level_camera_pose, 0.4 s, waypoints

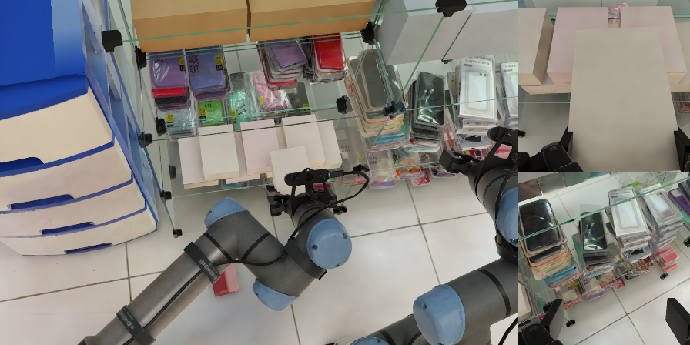R 442 864 395, 19 75 64, 96 0 -29, 88. L 121 1076 406, -10 78 62, 99 0 16, 75. Camera 1527, 3 92 39, 100 -4 0
R610716349519575564596500471088 L530769351490578562599500516075

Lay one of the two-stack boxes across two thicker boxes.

L528774369490578562599500516065
